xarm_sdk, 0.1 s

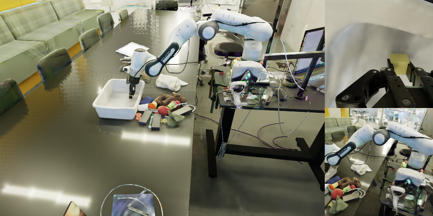R 795 191 27, 25 8 -96, -33 94 -1, 25. Camera 386 1437 833, 12 -81 -58, -99 -14 0
arm.set_servo_cartesian([795.0, 191.1, 27.1, -179.3, 15.3, -160.6])
arm.set_gripper_position(245)

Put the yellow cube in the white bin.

arm.set_servo_cartesian([796.3, 193.3, 23.6, -180.1, 14.8, -160.1])
arm.set_gripper_position(1)
